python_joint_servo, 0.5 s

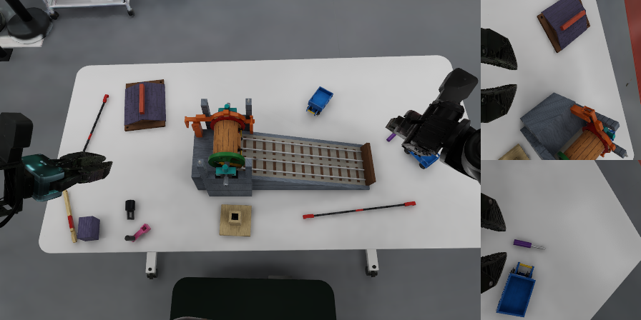R joints -37 -55 38 -92 -120 28 -68, 540 -378 101, 42 -18 -89, -55 -83 -9, 28. L joints -39 100 -54 -121 86 25 -13, 419 324 196, 51 -47 -72, -54 -82 16, 21. Camera 146 -4 860, 39 4 -92, 2 -100 -4
right.servo_j([-0.648, -0.967, 0.659, -1.604, -2.102, 0.486, -1.187])
right.gripper.move(0.028)
left.servo_j([-0.677, 1.750, -0.945, -2.116, 1.502, 0.441, -0.228])
left.gripper.move(0.021)

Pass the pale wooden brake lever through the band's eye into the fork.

right.servo_j([-0.768, -0.790, 0.703, -1.376, -2.111, 0.430, -1.343])
left.servo_j([-0.656, 1.862, -1.040, -2.173, 1.660, 0.398, -0.039])
